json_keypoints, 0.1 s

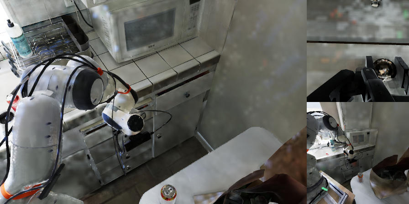R 536 81 -190, 31 43 -85, -81 59 0, 31. Camera -29 -332 880, 58 24 -78, 39 -92 0
{"arm": {"points": [498.6, 29.1, -88.6, 556.5, 65.5, -190.5, 515.0, 95.6, -190.4]}}

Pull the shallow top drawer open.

{"arm": {"points": [473.5, -5.2, -86.1, 515.4, 36.2, -191.2, 499.2, 48.0, -191.1]}}
